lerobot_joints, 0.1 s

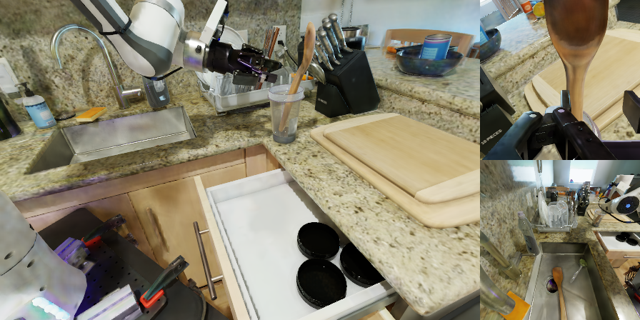R joints -11 4 16 -134 -98 118 -23, 591 -144 378, 48 -83 -28, -86 -37 -35, 53. Camera 44 -436 522, 66 51 -55, 57 -82 -7
{"j1.pos": -11.4, "j2.pos": 3.7, "j3.pos": 16.2, "j4.pos": -134.4, "j5.pos": -97.9, "j6.pos": 118.3, "j7.pos": -23.3, "grip.pos": 60}

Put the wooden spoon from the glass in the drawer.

{"j1.pos": -11.5, "j2.pos": 6.2, "j3.pos": 16.0, "j4.pos": -132.4, "j5.pos": -99.6, "j6.pos": 119.8, "j7.pos": -22.5, "grip.pos": 59}
